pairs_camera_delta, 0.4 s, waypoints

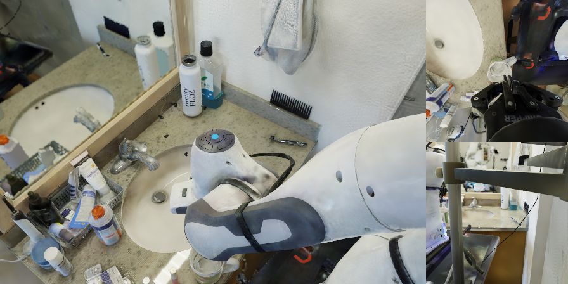R 2 245 798, 0 73 68, 71 49 -52, 9. Camera 942, 0 -64 -77

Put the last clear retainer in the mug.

position x=+1 y=+2 z=-7 rotation rx=+1.0 ry=-0.4 rz=-0.5 grip=-8
